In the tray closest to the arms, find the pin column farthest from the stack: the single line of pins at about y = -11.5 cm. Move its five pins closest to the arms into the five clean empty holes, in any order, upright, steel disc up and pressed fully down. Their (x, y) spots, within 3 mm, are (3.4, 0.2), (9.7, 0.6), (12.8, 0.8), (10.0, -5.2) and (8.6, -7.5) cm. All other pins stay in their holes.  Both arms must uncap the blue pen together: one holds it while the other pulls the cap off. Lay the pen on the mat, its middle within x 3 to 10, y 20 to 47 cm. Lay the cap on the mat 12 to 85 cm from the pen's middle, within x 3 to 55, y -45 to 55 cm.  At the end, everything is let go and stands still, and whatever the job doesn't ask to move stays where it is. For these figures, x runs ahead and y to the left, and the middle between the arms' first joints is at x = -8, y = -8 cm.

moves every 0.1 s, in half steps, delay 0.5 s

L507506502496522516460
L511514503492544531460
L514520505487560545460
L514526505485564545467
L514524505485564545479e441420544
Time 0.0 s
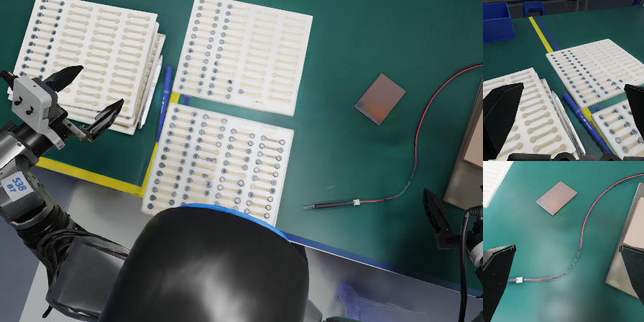C581 R577634262493561579600504505082e562627199 L447635301561527575578497438082e436644235

L511526503487564543491e453416548
L515522500486564541500
L515522502485564539500
L511520503487564543500
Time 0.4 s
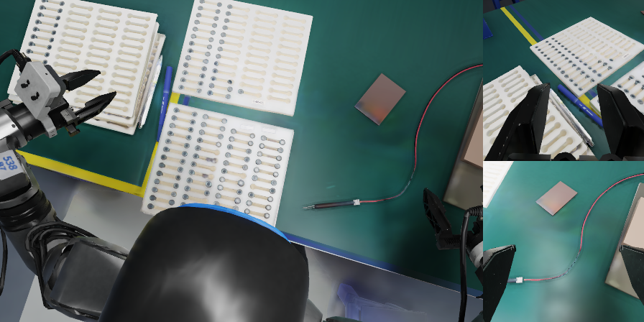C581 R577634262493561579600504505082e562627199 L449637302571542556560506420032e429638240

L504526501485562545500e510418568
L501530498487562545500
L503532495490562540500
L506542492503564534500
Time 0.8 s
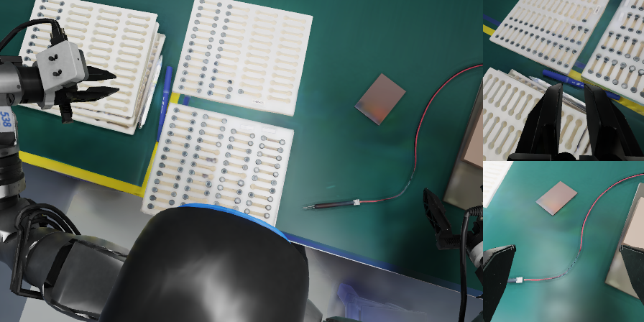C581 R577634262493561579600504505082e562627199 L451640304571566524522511403017e422624249

L501544489512566530500
L503540495523568525500
L507530504530570521500
L510528508532572520500
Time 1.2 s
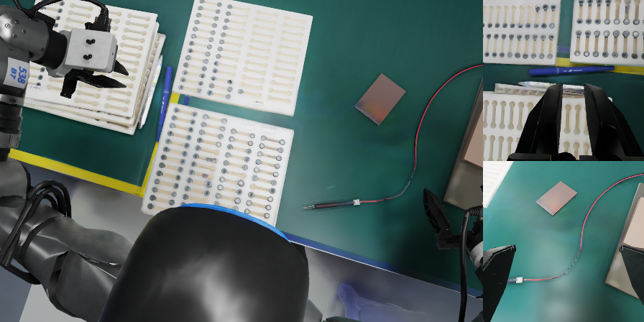C581 R577634262493561579600504505082e562627199 L454643305555584495480507402017e423612262

L511522510534572518500
L512520513536572517500e514492515
L512520513536570517500e509488512
L513524509534572518500
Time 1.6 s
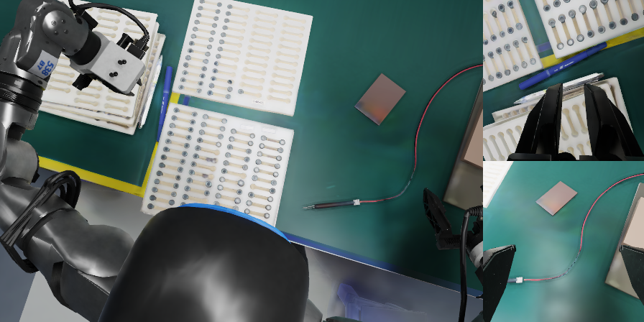C581 R577634262493561579600504505082e562627199 L456650304535592483441507419017e428609268

L512528507532572518500
L517522510534572518500
L518520512534572518500
L511526518524546512500
